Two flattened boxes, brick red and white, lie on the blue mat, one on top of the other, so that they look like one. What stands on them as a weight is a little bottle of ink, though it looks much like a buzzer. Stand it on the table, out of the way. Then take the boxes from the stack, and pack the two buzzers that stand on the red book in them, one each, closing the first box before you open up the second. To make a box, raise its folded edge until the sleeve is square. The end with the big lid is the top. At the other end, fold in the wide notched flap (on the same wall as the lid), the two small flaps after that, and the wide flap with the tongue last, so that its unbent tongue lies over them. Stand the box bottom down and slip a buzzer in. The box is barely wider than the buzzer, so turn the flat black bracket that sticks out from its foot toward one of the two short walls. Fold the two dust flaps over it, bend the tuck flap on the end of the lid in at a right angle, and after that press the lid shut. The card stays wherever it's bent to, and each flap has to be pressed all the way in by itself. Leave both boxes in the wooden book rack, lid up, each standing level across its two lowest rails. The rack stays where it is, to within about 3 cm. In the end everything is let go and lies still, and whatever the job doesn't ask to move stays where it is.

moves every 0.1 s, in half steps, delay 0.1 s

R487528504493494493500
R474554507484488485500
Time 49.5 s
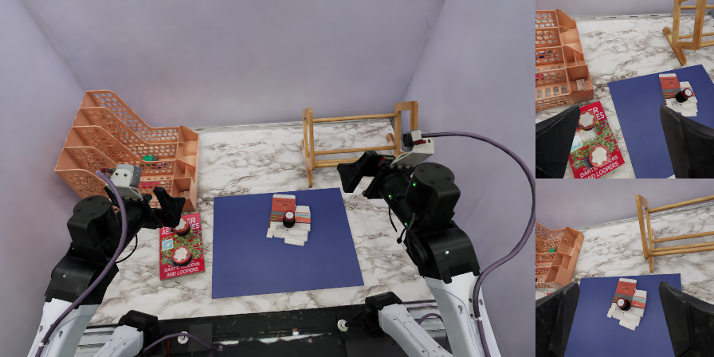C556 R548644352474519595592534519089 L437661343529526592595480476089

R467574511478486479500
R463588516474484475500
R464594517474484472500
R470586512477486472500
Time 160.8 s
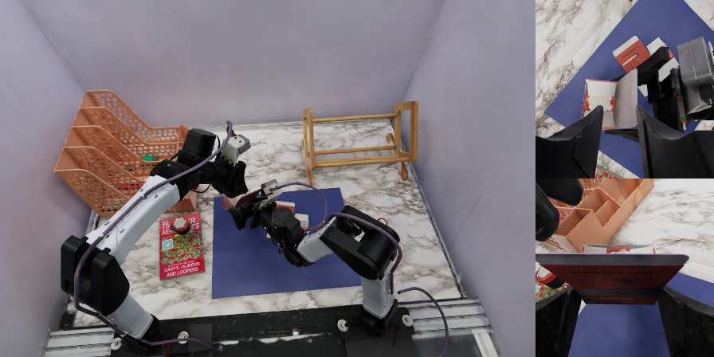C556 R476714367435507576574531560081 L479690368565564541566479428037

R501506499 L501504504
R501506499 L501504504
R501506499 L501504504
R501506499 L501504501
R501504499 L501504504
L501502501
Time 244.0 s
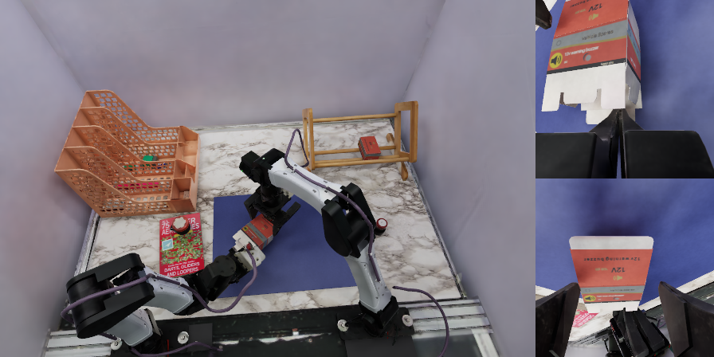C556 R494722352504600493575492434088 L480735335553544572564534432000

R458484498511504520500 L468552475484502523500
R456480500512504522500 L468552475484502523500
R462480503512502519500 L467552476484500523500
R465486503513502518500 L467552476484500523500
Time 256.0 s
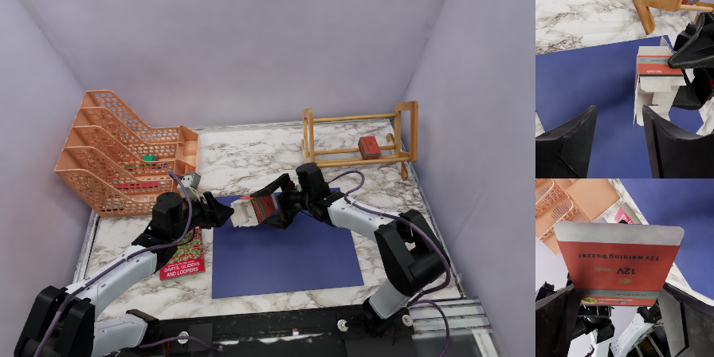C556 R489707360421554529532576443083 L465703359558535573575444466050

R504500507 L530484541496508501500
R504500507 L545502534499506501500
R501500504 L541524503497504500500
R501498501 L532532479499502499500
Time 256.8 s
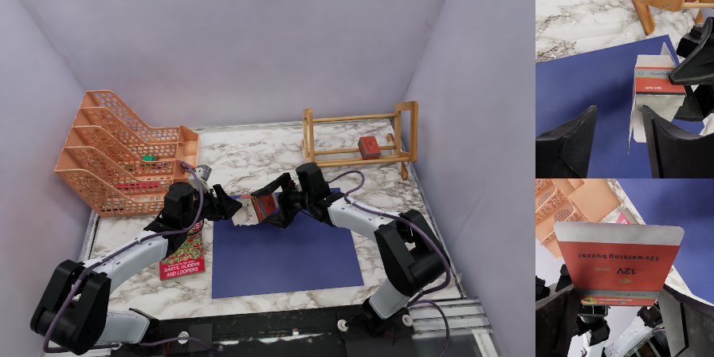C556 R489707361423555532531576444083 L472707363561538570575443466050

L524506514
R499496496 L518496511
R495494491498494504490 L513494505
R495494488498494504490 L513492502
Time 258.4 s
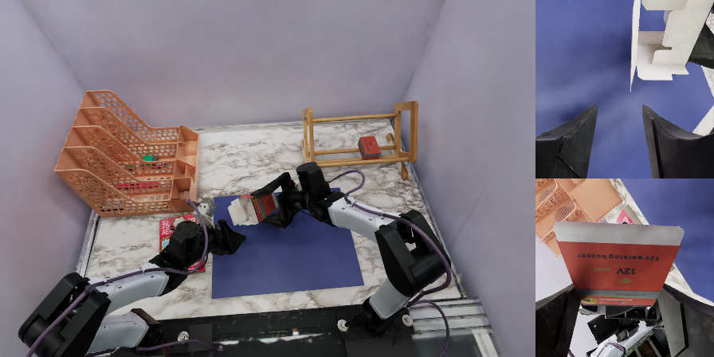C556 R489706361422554531531577444083 L474723343561540568575444465050

L522462559513496493500
L504422567516498491500
L495410562514500492500
L487426550509502498500
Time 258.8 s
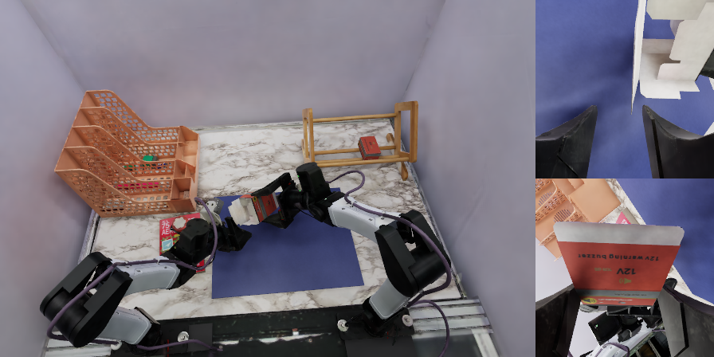C556 R489707361423555532531576443083 L477722350560537571575444466050

L503466538503506503500
L516496535498506504500
L515506525498506504500
R497496500 L508510514497504506500
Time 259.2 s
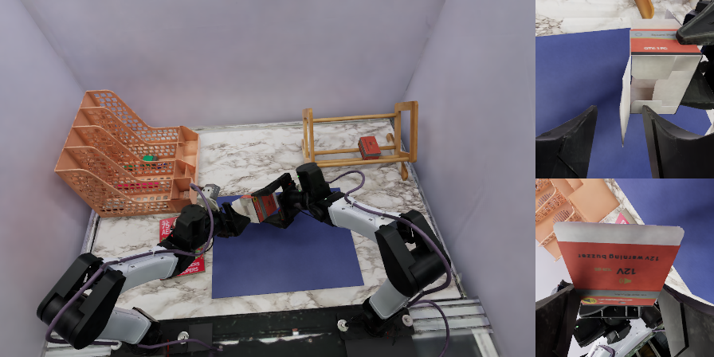C556 R490708361424557532532576443083 L477716356560534572574443465050

R492488497501494507490 L501498507
R490484495500494508490 L498494507
R490484495500494508490 L492486486500502503505
R490484495500494508490 L486480467498502504505
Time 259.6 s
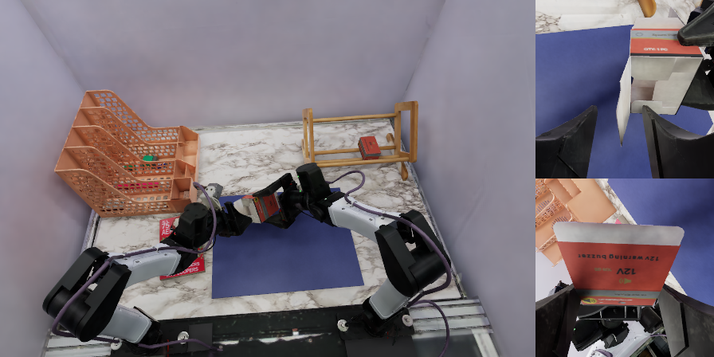C556 R491708361426558533533575443083 L478717357561536571574443465051

R490486495500494508490 L481476455497502506500
R493492498500496506490 L483480458
R501506501 L480474458497500503505
R507516507500506494490 L479472454496500501505
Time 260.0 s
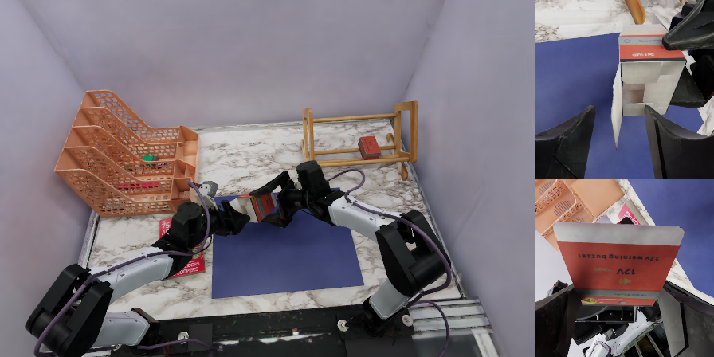C556 R488704360420553529531577445083 L477709355561532572573443463055

R508518509502508493490 L480484458493500501500
R508518509502508493490 L486494467494500503500
R508518509500508492490 L491520476490500504500
R507518505499506493490 L494536479487500507500
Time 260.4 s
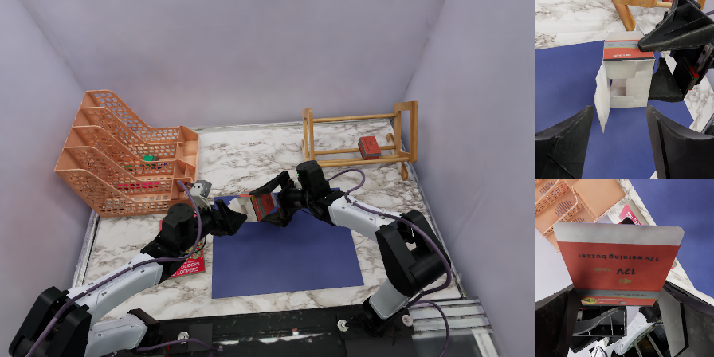C556 R488704360421553530531578445083 L475702352562529573572443461059

R506516500497504494490 L496530481488500505500
R504514496 L495528483490500504500
R503512494 L496524484491500502500
R502512493 L495518488494500503500
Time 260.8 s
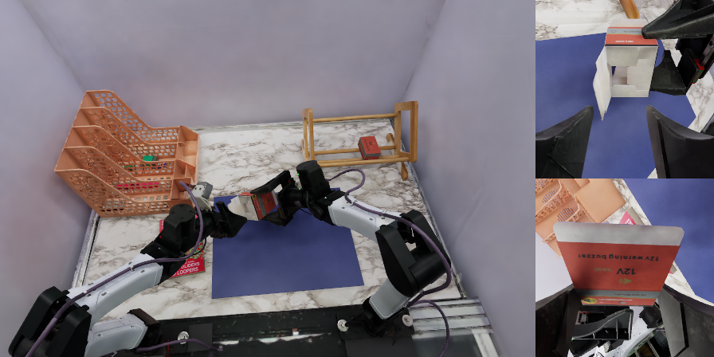C556 R489705362422554533531578445083 L474705350561533572574443463059

R503510492 L497506494
R503510492 L501494499
R503510492 L501490501
R502510493 L501492501
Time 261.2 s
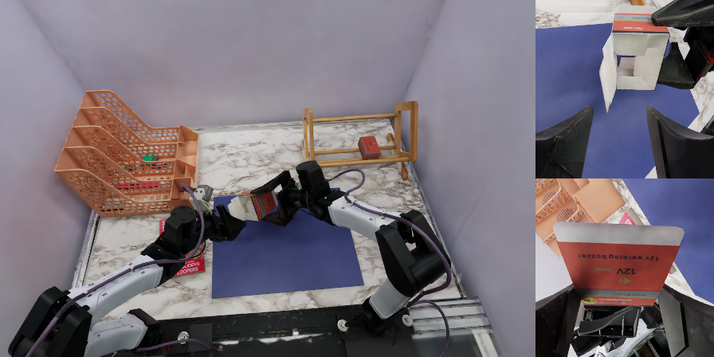C556 R489705362423554533531577445083 L474707349561536571574443465059

R502506496 L500494503
R500504497 L500496503
L500496503
L500496503
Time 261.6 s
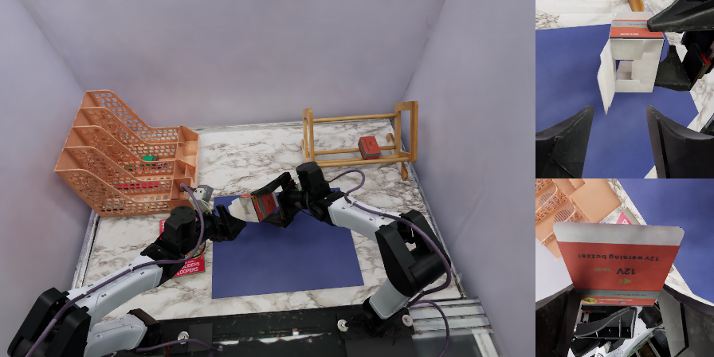C556 R489706361423555532532576444083 L474707349561535571574443464059

L500496503
L500496503
L501496501
L501496501
L500496503
L500496503
L501496501
hold
L501496501
L510486529500502497496
L521476555500504494500
L523476555500504494500
L538464535500504494491
L551456505500502494492
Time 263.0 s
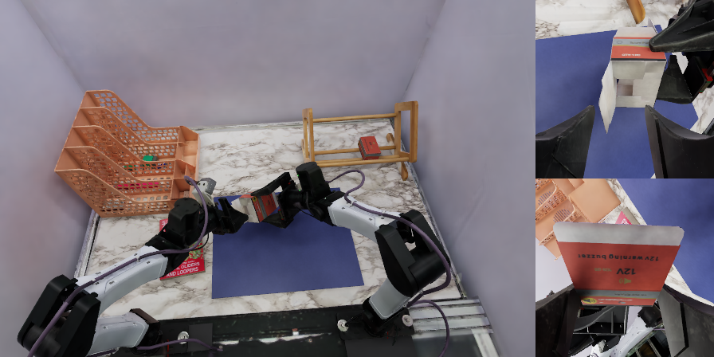C556 R489706361423555531532576443083 L476706354561536571574442465055

L559460502502502496491
L561474507
L553486525500500497500
L548494537503500497500
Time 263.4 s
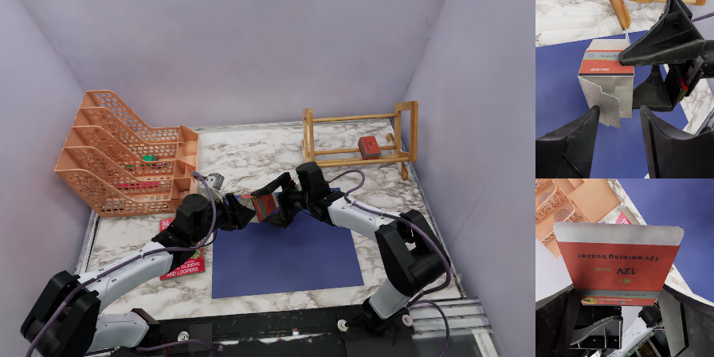C556 R489706361423555531532576443083 L483702355563534570573442463045

L536494533
R499496499 L526486522506500495500
R493488493501494504490 L522478515507500493500
R492486491503494506490 L521476514507502493500
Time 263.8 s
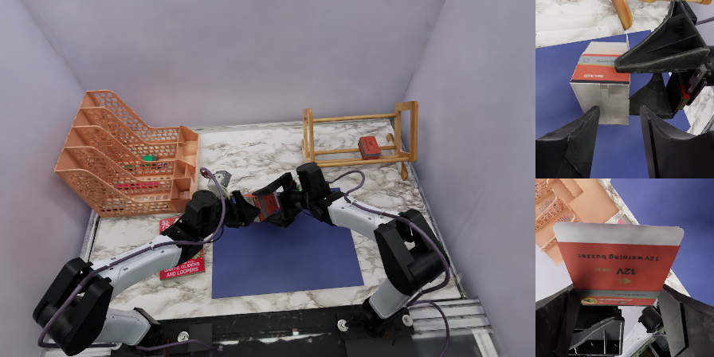C556 R490708362425557533532575442083 L486704357562536570573442465045

R492486491503494506490 L496478496504502496500
R493486490501494504490 L473480476503504497500
R493486490501494504490 L457484466
R490494493516492496490 L443482450503504500500
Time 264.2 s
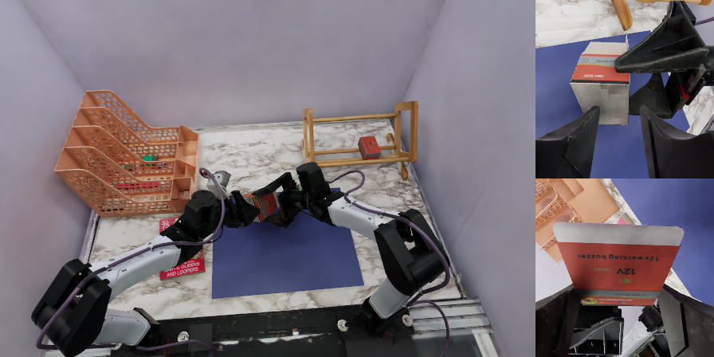C556 R490707361423556532532576443083 L485702356562535570573442464045

R493504507532496484490 L430496442
R496510520548500475490 L433528478486498524500
R500514530558504471490 L439554516476494539500
R509512536549508474490 L457566527474496537500
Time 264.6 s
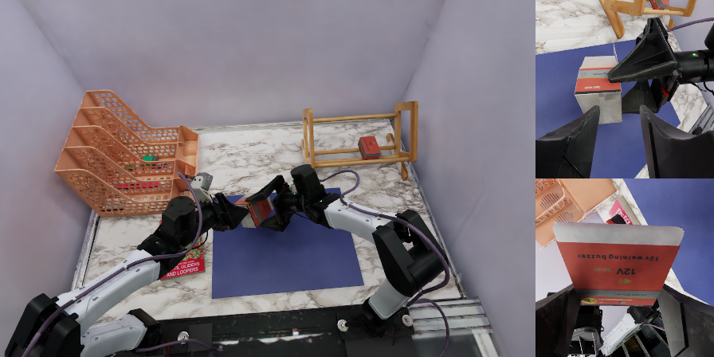C556 R485707357421555528538580453083 L477695352562530573572442463045

R513514540552510474490 L452566534471494543505
R512512543555512471490 L439562529473492544505
R507512540562510470490 L427558533470492550508
R506514536565508467490 L412564535465490554500
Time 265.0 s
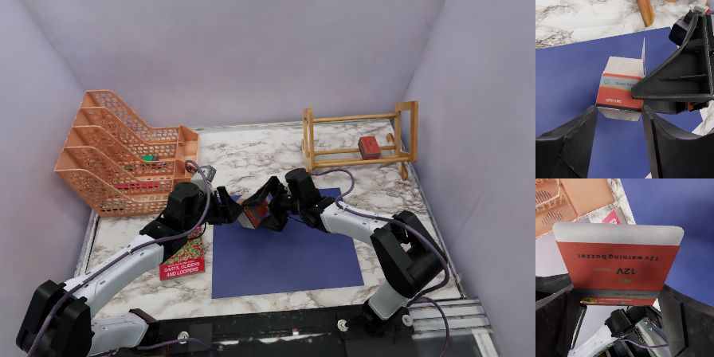C556 R484710357425555537547583470083 L473701358555547570581450470050

R504516531566504466490 L397568527462490557506
R507516540568506464490 L402568512458494555500
R509518548568508464490 L404562496454500553506
R512524551567510463490 L401558490453502552500
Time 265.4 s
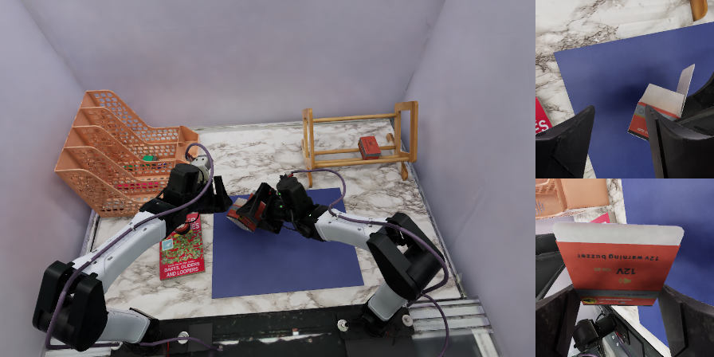C556 R481713355428553544558582496083 L461706365538565565592465481057

R514526553565512464490 L397552480450504549506
R515528552564512466490 L394548470447504546500
R516528553564512466490 L394542459445506543506
R516522553564512466490 L396536452442508540500
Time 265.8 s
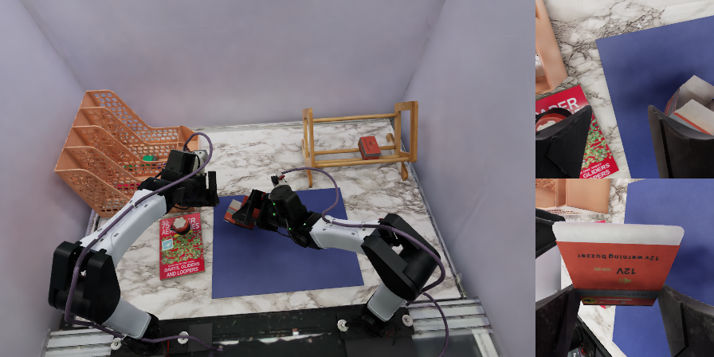C556 R478716356431548554566572520083 L449710368524582553597480487063

R514516553565514467490 L396530444439510537507
R514514553566514469490 L398524437435512536505
R515514552566514469490 L409538431441512530505
R518512552565514470490 L424552426444512525500
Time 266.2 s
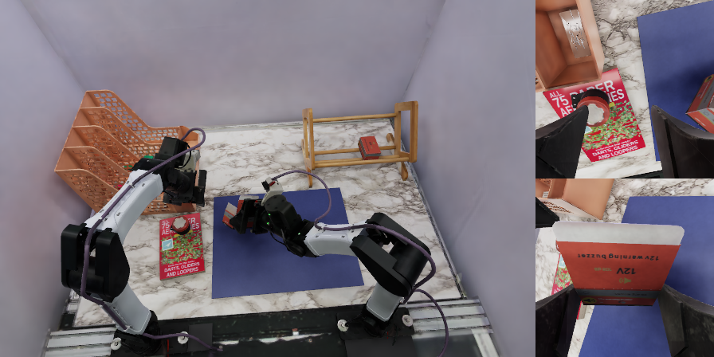C556 R476719357432541561571557541083 L436713367511593535599492489070

R518508552565514470490 L444558421450512519500
R516502550565514473490 L456554426454512515500
R515504549565514473490 L467538438464508511500
R515504546565514473490 L475526447473506509500
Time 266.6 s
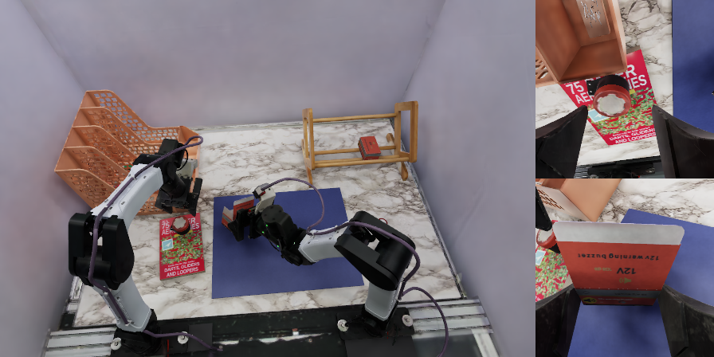C556 R474722358433532567574535558083 L430718363505598519599498486072

R515508546565514473490 L478518452477504508500
R517508545563514474490 L479518454479502506500
R517516545559516478490 L481518453477502505500
R520520542553516484490 L482518454477502505500
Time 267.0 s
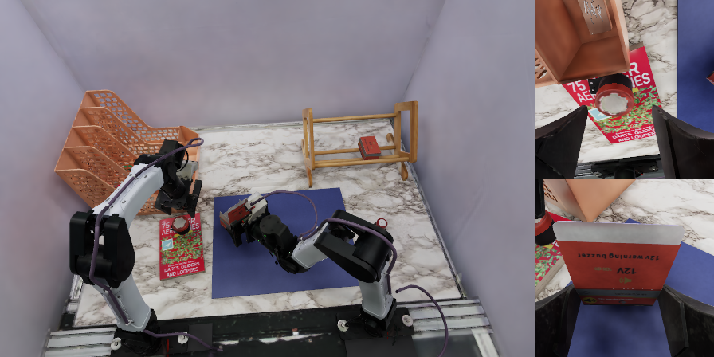C556 R472725359431521570572510568083 L429719362504598518599499484072

R521516540543518488490 L483518455479502503500
R524512538531520496490 L486514464483502502500
R527506538521522499490 L491510476489500502500
R528510536513522502490 L498504489493500501500
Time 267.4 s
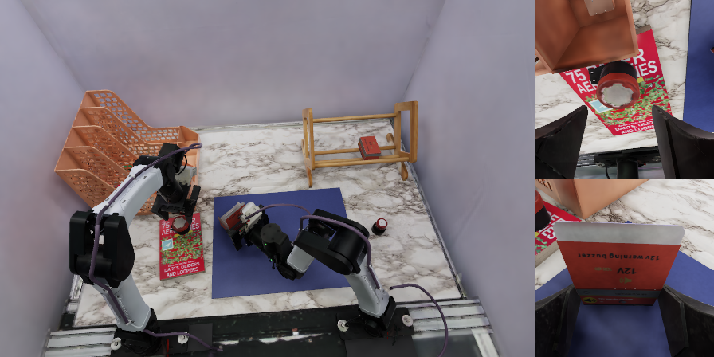C556 R471730360430513570570494571083 L427721357503599510599499484072

R527512535508522500490
R527518535506522500490
R528518534504522499490 L503496506
R532520538503524500490 L504496507
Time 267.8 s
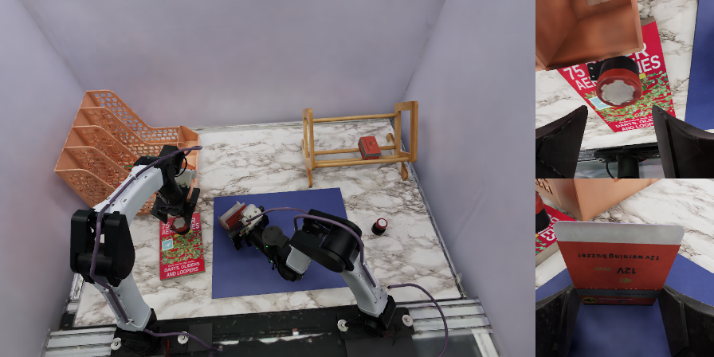C556 R470730361430509571570493571083 L426722356502600507599499484072

R535518541500524503490 L504496507
R535518541499524501490 L504496507
R534518537499522499490 L503496506
R533518535497522497490 L503496506
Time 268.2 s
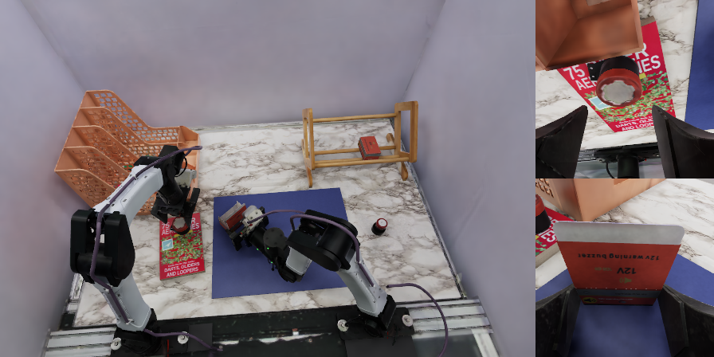C556 R470731361430506571570494571083 L426722356502600507599499484072

R533518535497522497490 L501496504
R534518537497522497490 L501496504
R534518537497522497490 L501496504
R531518534497522497490 L501496504
R527516529497520497490 L501496504
R520516522496516496490 L501496504
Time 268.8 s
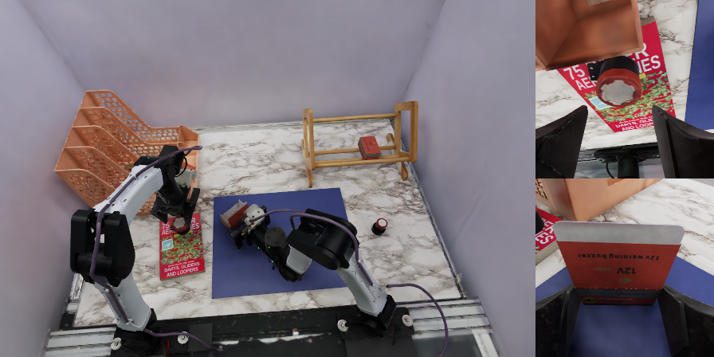C556 R472731363432505573572494569082 L426722356502600507599499484072

R516516515496512496490 L501496504
R512516510496508496490 L501496504
R507516505496504496490
R503514500496502496490
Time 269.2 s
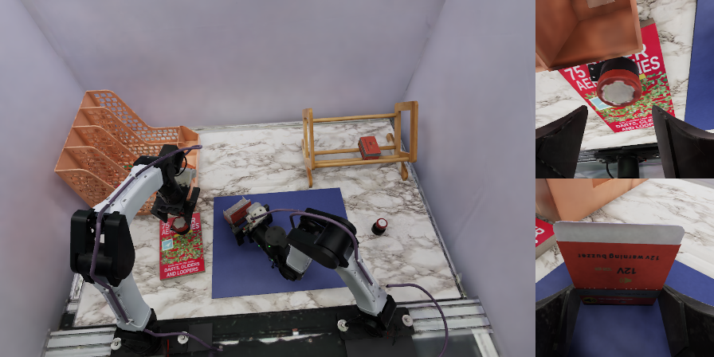C556 R474731365436505577576494564082 L427721356502600508599499484072

R503514497496500496490
R503514497496500496490
R502514496496500496490
R502514496496500496490
R502514496497500494490
R502514496497500494490 L500512503503500500500
R502514496496500496490 L501520507
R503514497496500496490 L500526508504500499500
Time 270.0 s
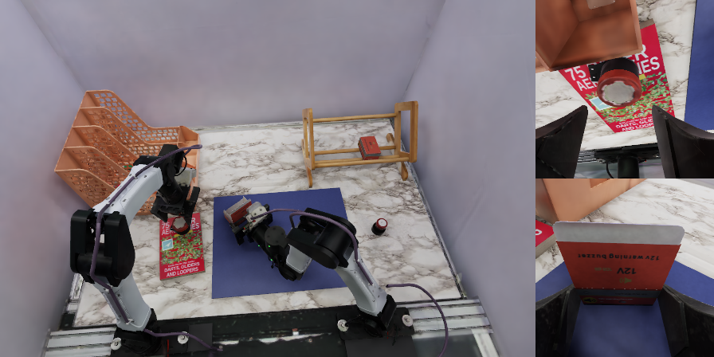C556 R474731365436505577577494564082 L427721357502600508599499484072

R503514497497500494490 L500532508
R502512496 L498538504
R502514496 L500544497
R502514496496500496490 L500540494
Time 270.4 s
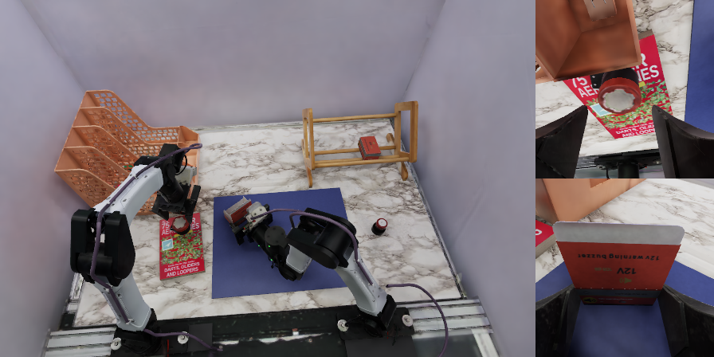C556 R474731365436505577577494564082 L427722359503599511599499484072

R502512496 L499538493
R502514496 L498538491
R502512496 L499534490
R502512496 L498530489
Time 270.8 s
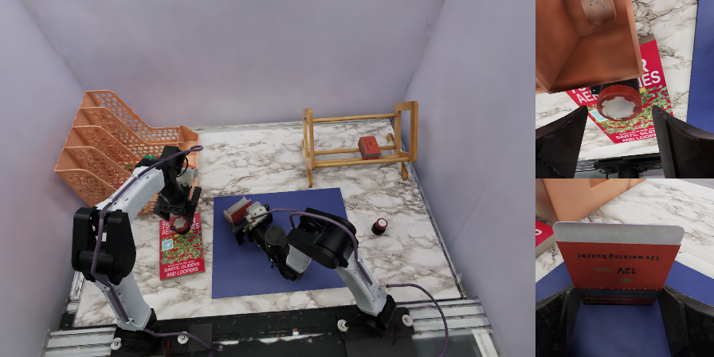C556 R474731366437505577577494564082 L427725359503599511599499484072

R502512496 L498524491
R502512496 L499522493
R502512496 L499524490
R502512496 L499524490
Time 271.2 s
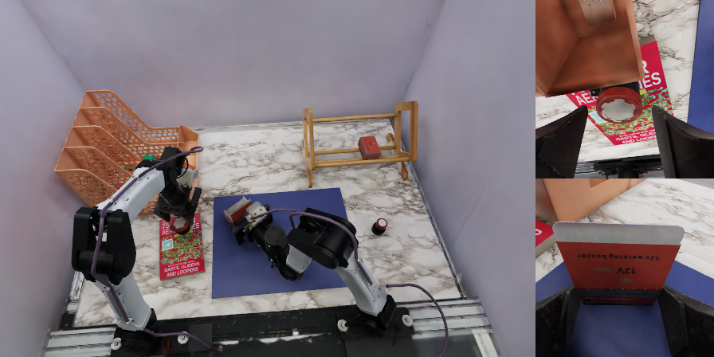C556 R474731366437505577577494564082 L427726359503599511599499484072

R502512496 L499520490
R502512496 L499512496
R502512496 L500504500
R502512496
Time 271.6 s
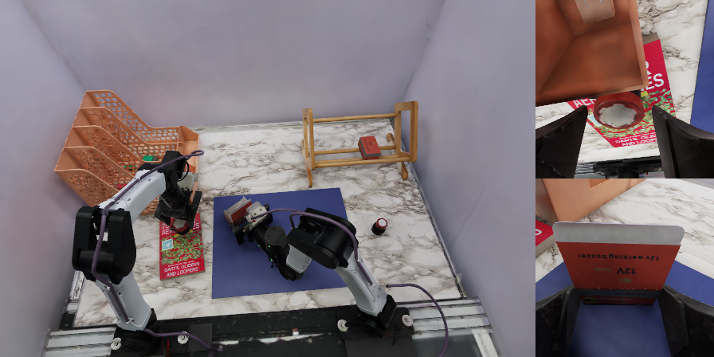C556 R474731366437505577577494564082 L427728357503599510599499484072

R502512496
R502512496
R502512496
R502512496 L499500499500500500484
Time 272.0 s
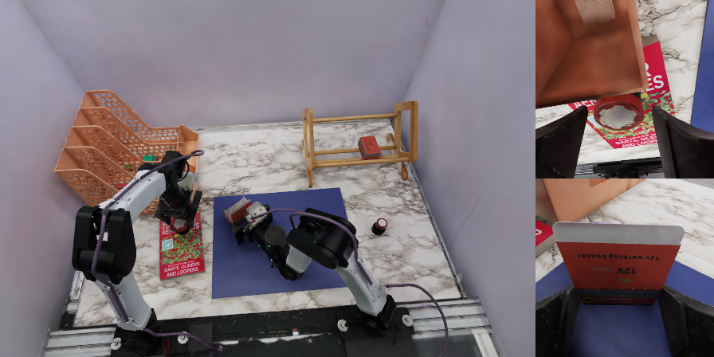C556 R474731366437505577577494564082 L427728358503599510599499484072

R502512496 L499500499500500500484
R502512496 L499498499500500500488
R502512496
R502512496
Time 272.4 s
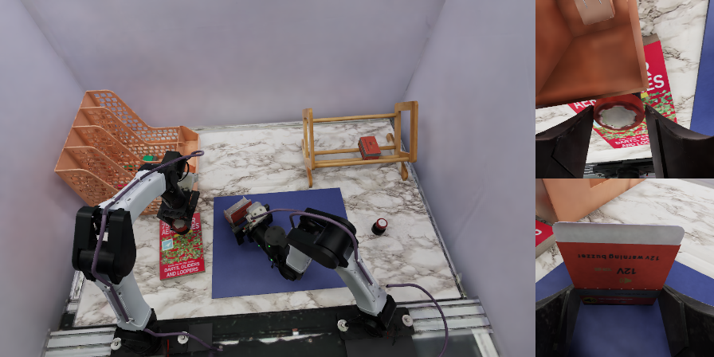C556 R474731366437505577577494564082 L427729357503599510599499484056

R502512496
R502512496
R502512496 L499498501500500500482
R502512496 L500498500500500500482
R502512496 L500498500500500500487
R502512496 L500498500500500500489
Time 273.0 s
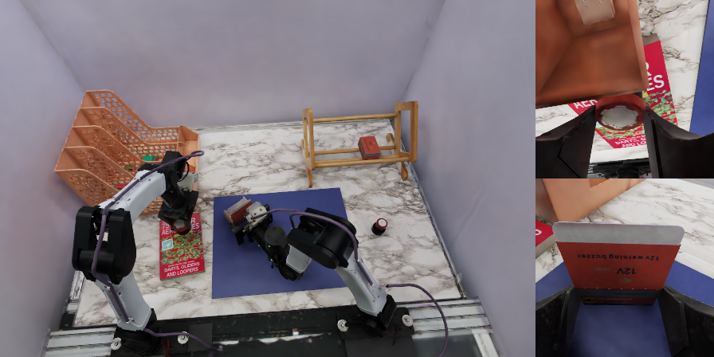C556 R474731366437505577577494564082 L427729357503599510599499484050

R502512496 L500498500500500500489
R502512496 L500498500500500500489
R502512496
R502512496
R502512496 L501452499503502500490
R502512496 L503404494506502500490
R502512496 L517378495507496499490
R502512496 L530362497510490499490
R502512496 L555402506506476500490
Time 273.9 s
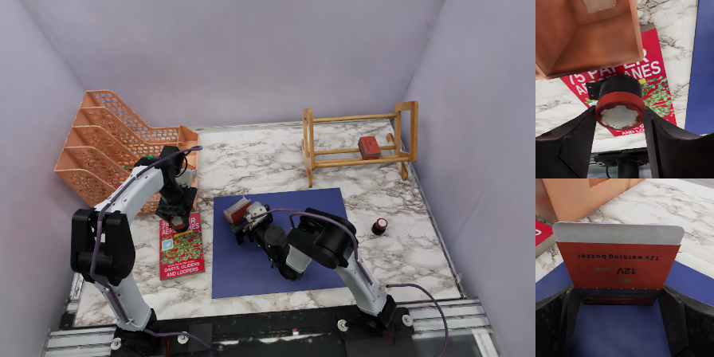C556 R474731366437505577577494563082 L427720357503599510599499484050

R502512496 L573450509499462501490
R502512496 L586482516494452503490
R502512496 L587500523494444503490
R502512496 L584498532497438503490
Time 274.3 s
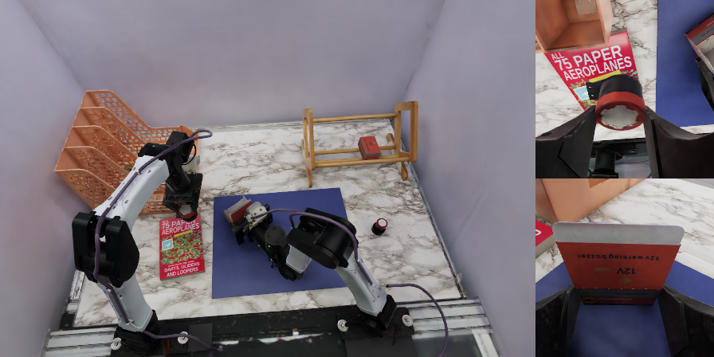C556 R474731366437505577577494563082 L437711360502599513600499498050

R502512496 L584488534500436503490
R502512496 L585480536503436503490
R502512496 L585482536504436504490
R502512496 L584488529501436504490
